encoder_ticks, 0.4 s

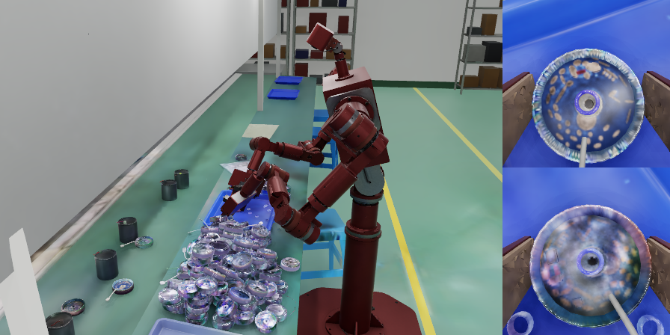R joints 141 -95 -113 -76 27 77 -34, 430 -24 14, 34 49 -81, 85 -52 4, 61. L joints 33 85 -13 -91 -10 75 -56, 452 99 20, 55 -22 -81, -39 -92 -2, 61. Camera 122 1766 844, 13 -93 -34, -99 -14 0
3649,964,766,1185,2352,2924,1659,61,2423,3012,1895,1008,1936,2907,1406,61

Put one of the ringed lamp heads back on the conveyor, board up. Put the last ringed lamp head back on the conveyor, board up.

3667,961,773,1154,2351,2972,1675,50,2405,3015,1884,981,1918,2942,1412,50
